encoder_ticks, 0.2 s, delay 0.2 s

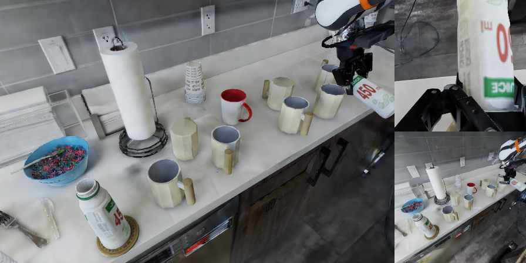R joints -9 19 -13 -101 -13 97 -11, 478 -259 132, -44 -14 -88, 8 98 -20, 55. Camera 187 505 521, 67 -36 -65, -51 -86 -5
1946,2262,1898,902,1899,3156,1920,55

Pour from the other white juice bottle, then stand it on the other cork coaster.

1929,2034,1886,570,1931,3529,1962,15
